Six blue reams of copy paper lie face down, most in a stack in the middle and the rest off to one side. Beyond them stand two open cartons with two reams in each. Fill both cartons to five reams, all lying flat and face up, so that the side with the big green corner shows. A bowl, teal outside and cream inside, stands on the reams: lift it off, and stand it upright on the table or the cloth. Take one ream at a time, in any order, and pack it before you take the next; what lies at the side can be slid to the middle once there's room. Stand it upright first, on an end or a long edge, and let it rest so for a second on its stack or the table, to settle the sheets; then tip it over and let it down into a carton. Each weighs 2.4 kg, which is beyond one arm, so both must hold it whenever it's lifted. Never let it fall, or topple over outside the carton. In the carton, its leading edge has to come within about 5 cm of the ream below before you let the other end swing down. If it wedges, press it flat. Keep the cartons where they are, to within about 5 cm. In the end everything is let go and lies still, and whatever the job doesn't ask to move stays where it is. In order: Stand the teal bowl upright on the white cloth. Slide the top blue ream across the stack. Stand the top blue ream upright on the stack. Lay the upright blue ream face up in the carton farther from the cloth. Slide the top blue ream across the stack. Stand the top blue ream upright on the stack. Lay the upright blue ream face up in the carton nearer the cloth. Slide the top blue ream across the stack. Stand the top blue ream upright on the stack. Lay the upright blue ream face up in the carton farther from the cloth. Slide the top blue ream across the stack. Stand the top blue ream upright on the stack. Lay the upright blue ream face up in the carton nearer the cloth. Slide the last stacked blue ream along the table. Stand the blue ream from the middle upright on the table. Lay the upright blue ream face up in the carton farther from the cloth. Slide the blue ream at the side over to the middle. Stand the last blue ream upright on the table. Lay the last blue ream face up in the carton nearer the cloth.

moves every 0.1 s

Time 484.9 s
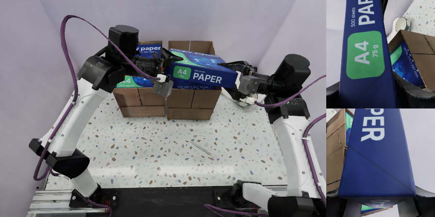C557 R541605356405501532516415551048 L513599357595530512477588458051

R503499529510504498490 L500493527510499498490
R502498529511504498490 L499491527510499498490
R502497529511505498490 L499489527510499498490
R502496529512505498490 L498488527511499498490
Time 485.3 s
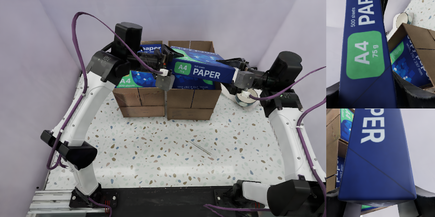C557 R542609364406501534517415550048 L514603365594531512476588459051

R501495527511504498490 L497487526510499497490
R503492521511504497490 L499485521510498497490
R506489516510504496490 L502484516509498496490
R509485512510503495490 L505481512509497496490
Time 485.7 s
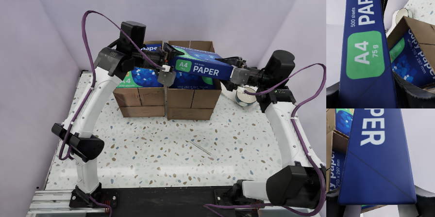C557 R543613371407502536518416551048 L515607372594532511475587458051

R512481509511503495490 L508479510510497495490
R515478507511502494490 L511477510510497494490
R516478505511502495490 L512479510509496494490
R517478505510502495490 L514480510508496494490
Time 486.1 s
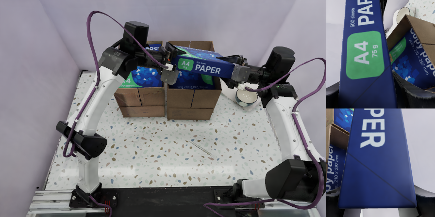C557 R545614373407504536516416552048 L517608374594532512476587457051

R518480504510502495490 L517483512508496494490
R515485508513501494490 L514490518511496493490
R511490512515500493490 L510498523513496491490
R508494514518499492490 L506504528515496490490
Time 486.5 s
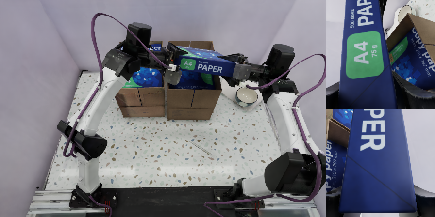C557 R547616377407506535514415551048 L519610376594531515478588458052

R504495514519498492490 L503506531517495489490
R501491512520497492490 L499504532517495488490
R498486509521496493490 L496500532518494488490
R497483508522495493490 L493497532519493487490
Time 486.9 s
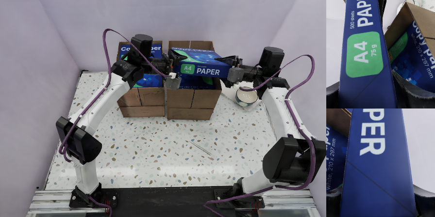C557 R548625384407509535510413548048 L520621382595527517481591462052

R495479506523494493490 L491494533520492487490
R493478506523493494490 L489492533520491487490
R492476505523492494490 L487489534521491487490
R492470504520492496490 L487481533517491488490
